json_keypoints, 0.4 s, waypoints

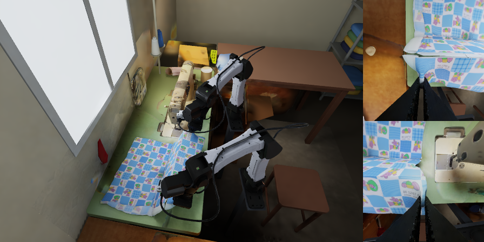R 280 -21 146, 26 -5 -97, -19 -98 1, 9. L 346 345 155, 27 -5 -96, -17 -99 0, 8. Camera 337 680 964, -1 -68 -73, -100 1 0
{"right": {"points": [248.9, -15.0, 262.1, 282.2, -7.4, 146.2, 276.9, -35.6, 146.3]}, "left": {"points": [314.0, 350.9, 270.5, 343.9, 330.8, 155.1, 348.6, 358.9, 155.0]}}

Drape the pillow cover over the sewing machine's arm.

{"right": {"points": [250.4, -13.4, 260.4, 283.0, -8.6, 144.6, 279.3, -28.3, 144.4]}, "left": {"points": [316.3, 351.6, 269.2, 346.8, 335.4, 153.8, 350.1, 355.1, 153.7]}}
